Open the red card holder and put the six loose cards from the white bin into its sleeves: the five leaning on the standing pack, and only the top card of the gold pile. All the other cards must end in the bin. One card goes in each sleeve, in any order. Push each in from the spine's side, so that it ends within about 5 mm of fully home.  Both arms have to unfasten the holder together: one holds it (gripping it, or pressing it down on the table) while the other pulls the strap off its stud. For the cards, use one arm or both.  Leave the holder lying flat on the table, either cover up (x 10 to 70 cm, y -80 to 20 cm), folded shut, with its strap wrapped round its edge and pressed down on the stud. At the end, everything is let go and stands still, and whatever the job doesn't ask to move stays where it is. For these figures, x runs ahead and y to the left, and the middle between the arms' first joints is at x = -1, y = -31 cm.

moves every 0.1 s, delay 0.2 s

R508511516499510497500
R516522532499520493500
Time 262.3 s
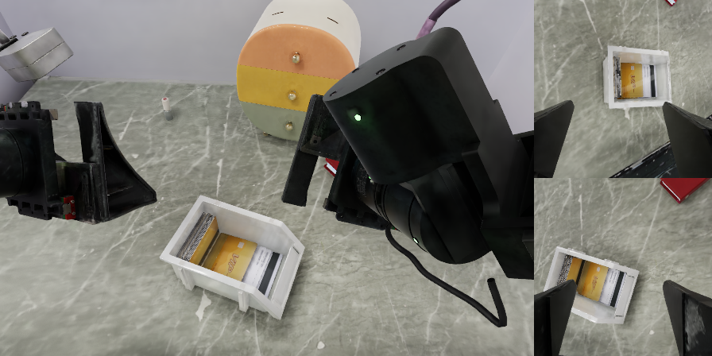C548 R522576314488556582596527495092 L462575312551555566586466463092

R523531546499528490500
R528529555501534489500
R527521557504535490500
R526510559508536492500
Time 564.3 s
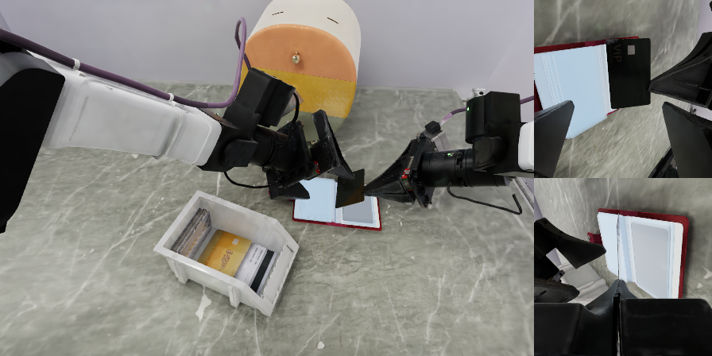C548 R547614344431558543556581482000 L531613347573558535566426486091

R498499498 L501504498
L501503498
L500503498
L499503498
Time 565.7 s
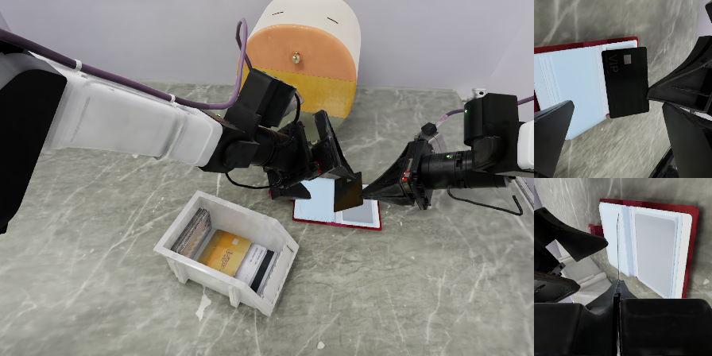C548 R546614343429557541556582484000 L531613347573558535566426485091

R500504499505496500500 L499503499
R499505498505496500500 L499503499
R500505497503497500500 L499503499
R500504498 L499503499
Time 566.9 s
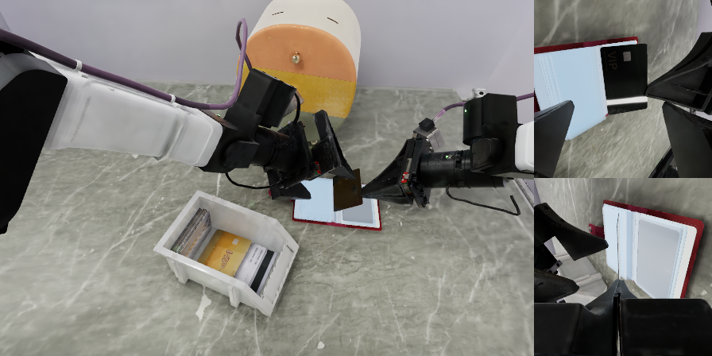C548 R545614343427554542557582492000 L531613347573558535566426485091

R501501498 L499502499
L499502499
L499502499
L499502499
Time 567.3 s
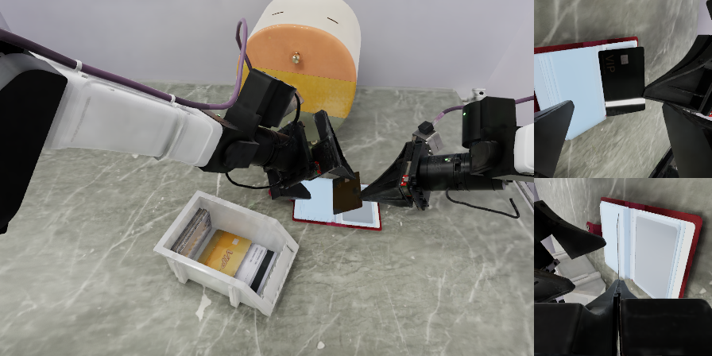C548 R545615343427555541557582492000 L531613347573558535566426485091

L499502499
R500500500 L499502499
R500501500 L499502499
L499502499
R500502500 L499502499
R500502500 L499502499
R501503501 L499502499
R501504501 L499502499
R501504501 L499502499
R500503500 L499502499
R500502500 L499502499
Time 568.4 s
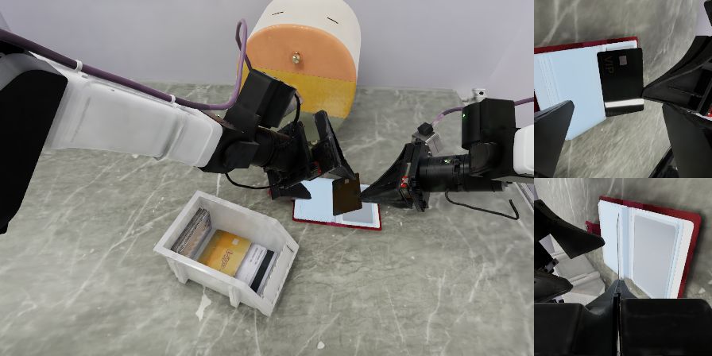C548 R545616342427555541557582492000 L531613347574558535565426485091

R500502500 L499502499
R500502500
R500502500 L499502499
R500502500
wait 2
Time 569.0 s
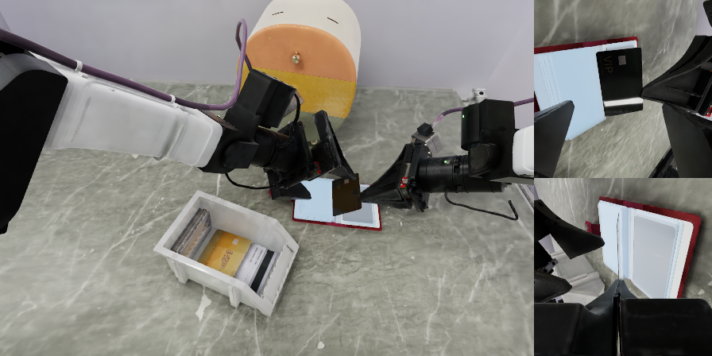C548 R545616343427554541556582492000 L531613347574558535565426485091

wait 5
R500502500
R498502500
R497502500
R497502500
R496502501
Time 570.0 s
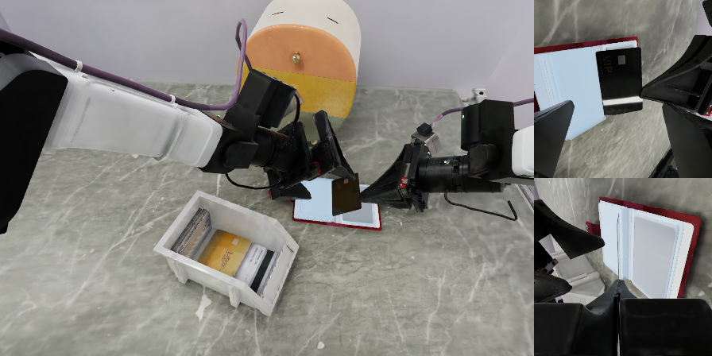C548 R545616343426554541556582493000 L531613347574558535565426485091

R495502501
R494503501
R492503501
R491503501
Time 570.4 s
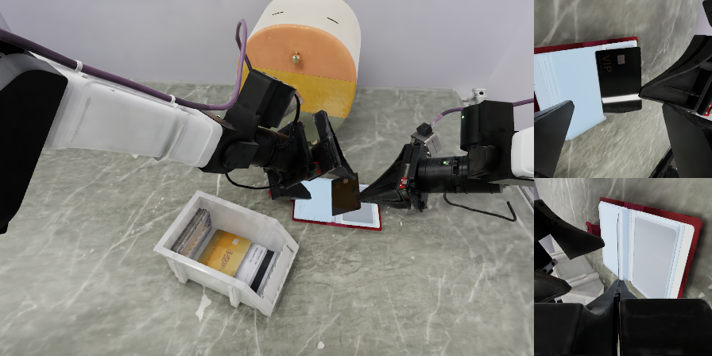C548 R545616343426553541556583493000 L531613347574558535565426485091

R489503501
R490503501
R491503501
R492503500
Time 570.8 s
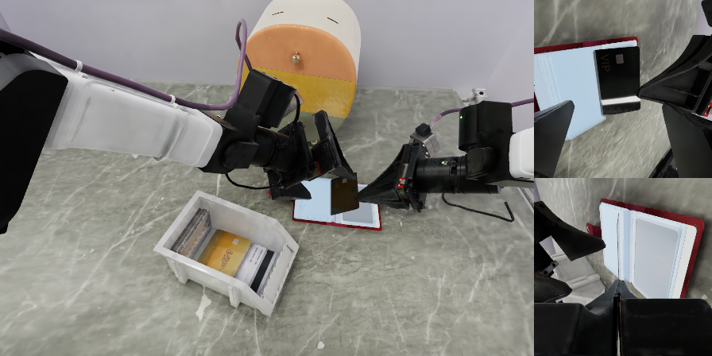C548 R544616343426553542556583493000 L531613347574558535565426485091

R492503500
R492503500
R493503500
R494503500
R496503500
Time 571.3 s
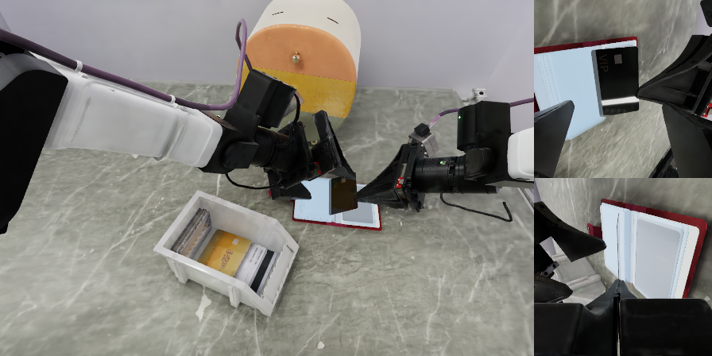C548 R543616343426553542556583493000 L531613347574558535565426485091

R498503500
R498503500
R498503500
R499502500
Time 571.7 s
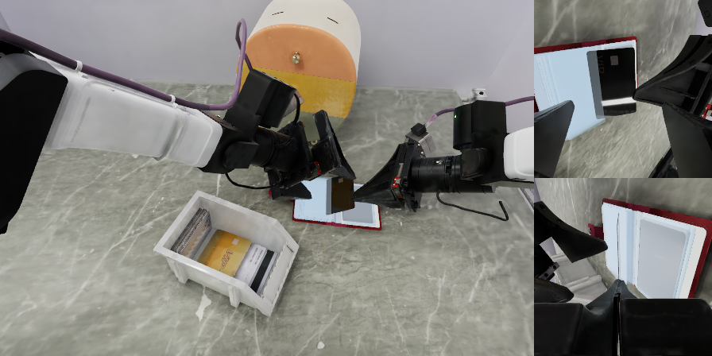C548 R542616343426553541556583493000 L531613347574557535565426485091

R500502500
R500502500
R500502500
hold
R500502500
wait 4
R499502500500501501500
R497503500500501503500
R495503500500501505500
R494503501501500507500
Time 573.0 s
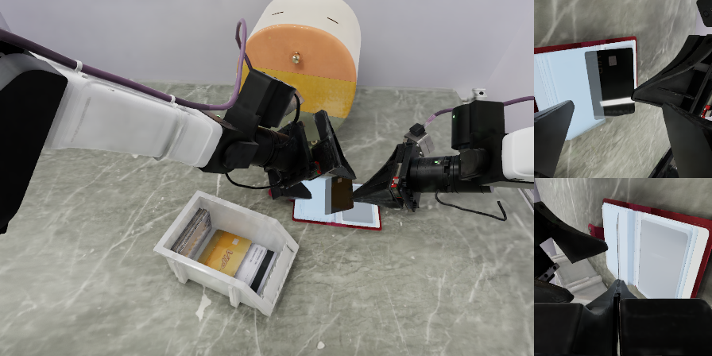C548 R542616343426553542555583492000 L531613347574557535565426485091

R494503501501500507500
R494502501501500507500
R494501501501500507500 L499502500
R494500501501500507500 L499502500
